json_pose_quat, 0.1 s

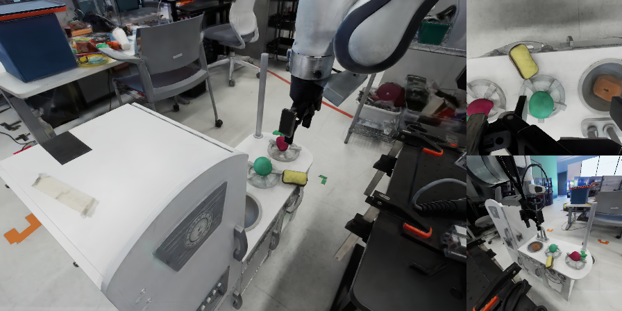R 570 29 266, -2 -3 -100, 2 100 -3, 86. Camera 381 525 638, 48 -58 -66, -77 -64 0
{"arm": {"position": [0.570, 0.029, 0.266], "rotation": [0.010, -0.012, -1.000, 0.015], "gripper": 0.086}}

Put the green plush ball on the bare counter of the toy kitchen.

{"arm": {"position": [0.603, 0.012, 0.223], "rotation": [0.002, -0.004, -1.000, 0.009]}}
